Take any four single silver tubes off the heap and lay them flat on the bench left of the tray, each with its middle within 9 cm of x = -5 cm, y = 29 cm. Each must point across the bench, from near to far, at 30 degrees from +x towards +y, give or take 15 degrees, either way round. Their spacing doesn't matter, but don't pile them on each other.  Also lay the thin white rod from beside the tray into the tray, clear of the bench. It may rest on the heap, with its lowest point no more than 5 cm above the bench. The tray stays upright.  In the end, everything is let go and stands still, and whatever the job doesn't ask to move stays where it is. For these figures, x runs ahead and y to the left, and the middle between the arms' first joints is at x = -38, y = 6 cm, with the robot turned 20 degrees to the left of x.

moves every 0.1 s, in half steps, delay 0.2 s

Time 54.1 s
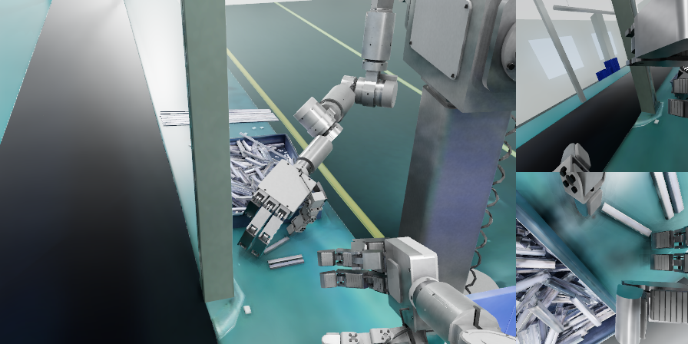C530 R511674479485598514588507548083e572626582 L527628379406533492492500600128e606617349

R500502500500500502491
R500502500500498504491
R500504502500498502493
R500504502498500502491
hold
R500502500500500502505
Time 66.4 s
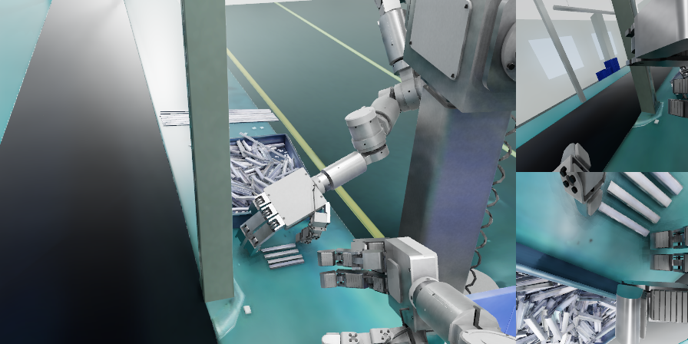C530 R513673476490594533599508506082e593621552 L527628379406533492492500600128e606617349

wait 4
R500476498
R502452498500496500500
R504438498492484495507
R506430497487472491507
R510444495485468487513
R508458495487466487511
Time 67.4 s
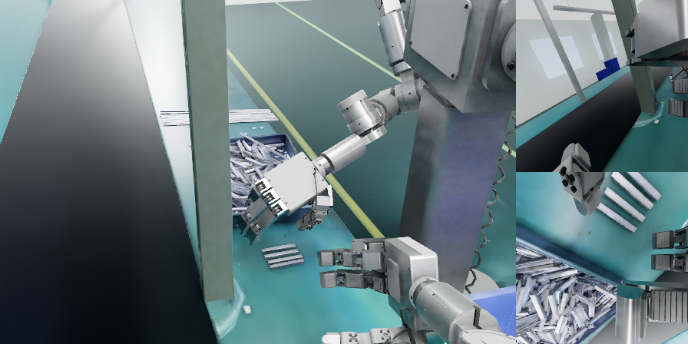C530 R513663476490595530599506515086e592623557 L527628379406533492492500600128e606617349

R506468497489468489513
R504476498491472491510
R502488500492480495521e450494544
R502496500494484495518e463492537
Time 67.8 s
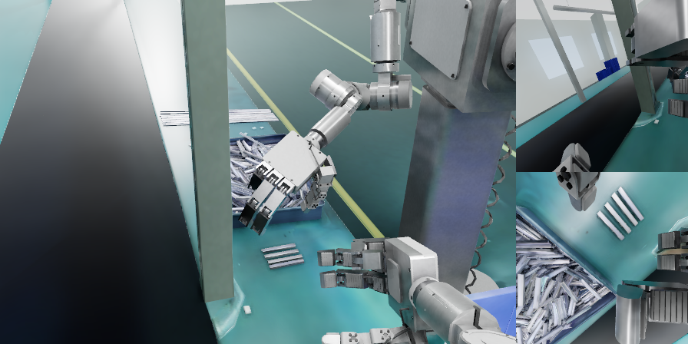C530 R515654475492598519593500537103e578626570 L527628379406533492492500600128e606617349

R500500500496490498507
hold
hold
hold
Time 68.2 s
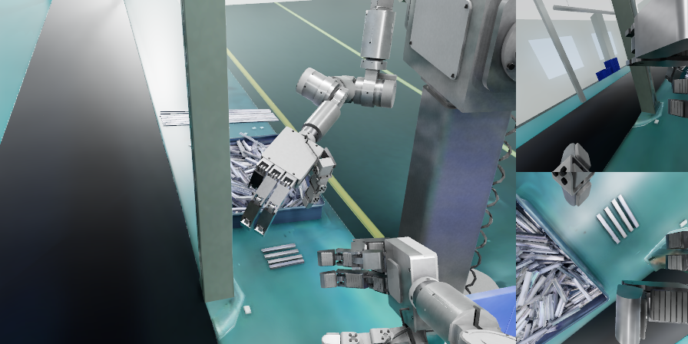C530 R515652474493599514589500546121e570624577 L527628379406533492492500600128e606617349

hold
hold
hold
hold
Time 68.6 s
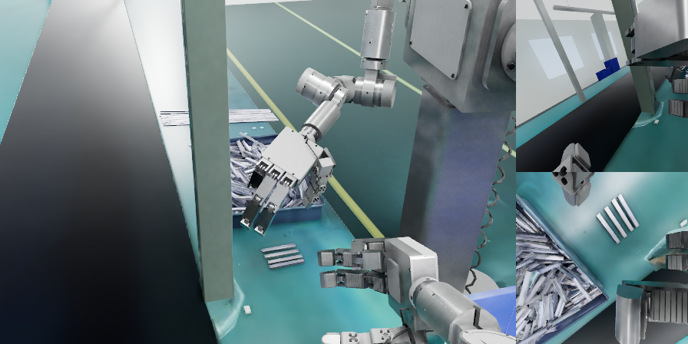C530 R515652475493599514589500546121e569624577 L527628379406533492492500600128e606617349

hold
hold
hold
hold
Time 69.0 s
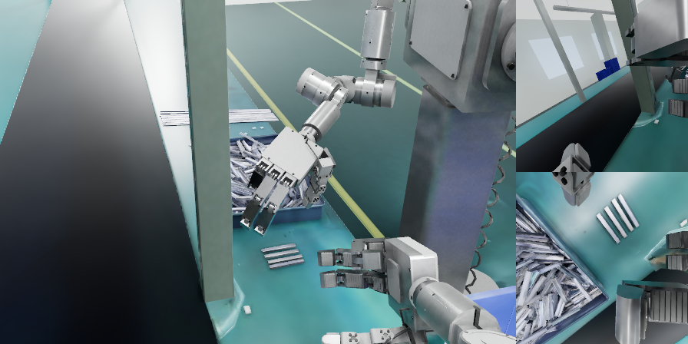C530 R515652475493599514589500546121e569624577 L527628379406533492492500600128e606617349

hold
hold
hold
hold
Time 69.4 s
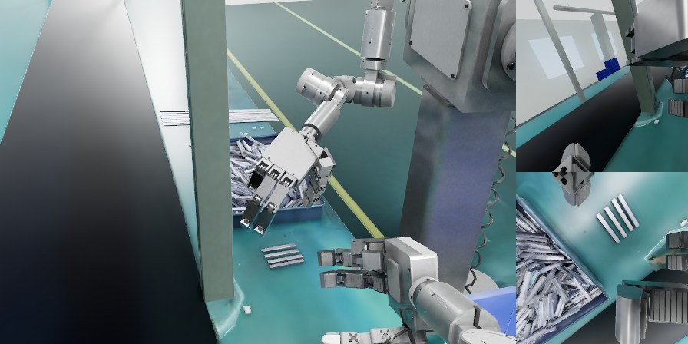C530 R515652475493599514589500546121e569624577 L527628379406533492492500600128e606617349

done
